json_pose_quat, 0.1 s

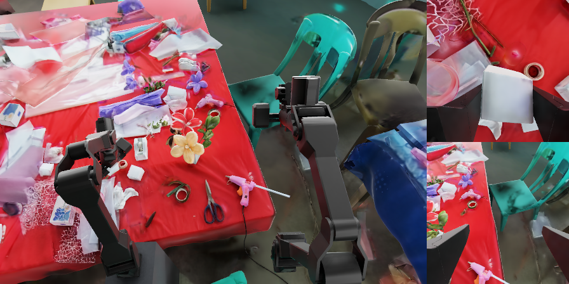R 352 -226 409, 78 2 -63, 1 -100 -1, 86. L 354 367 108, 16 33 -93, 84 -53 -5, 43. Camera -134 -24 975, 56 -1 -83, -3 -100 -1
{"right": {"position": [0.352, -0.226, 0.409], "rotation": [0.008, -0.902, -0.002, -0.432], "gripper": 0.086}, "left": {"position": [0.354, 0.367, 0.108], "rotation": [0.110, -0.863, -0.470, -0.151], "gripper": 0.043}}

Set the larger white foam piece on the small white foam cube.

{"left": {"position": [0.351, 0.316, 0.107], "rotation": [0.102, -0.890, -0.419, -0.152], "gripper": 0.035}}
